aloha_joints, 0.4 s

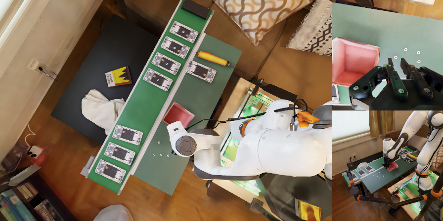R joints 16 -9 25 -162 10 154 22, 293 231 403, 0 1 -100, -15 99 1, 27. Camera 374 217 1407, 5 -8 -100, -85 -52 0
[0.275, -0.164, 0.430, -2.824, 0.167, 2.694, 0.386, 0.30]

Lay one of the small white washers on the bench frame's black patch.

[0.272, 0.045, 0.484, -2.744, -0.058, 2.799, 0.657, 0.30]
